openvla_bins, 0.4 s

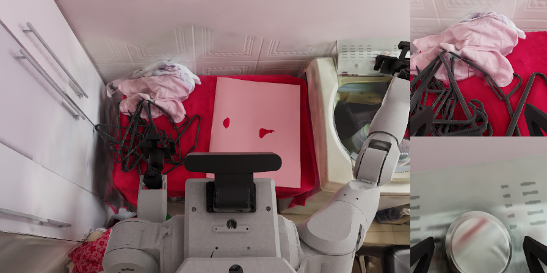R 789 -334 1372, 13 -57 81, 99 15 -6, 89. L -184 1 1292, 1 -73 69, 100 -1 -2, 89. Camera 1339, -2 -35 -94

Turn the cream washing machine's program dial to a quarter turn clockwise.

129 129 127 127 129 128 237 128 128 128 128 128 128 253
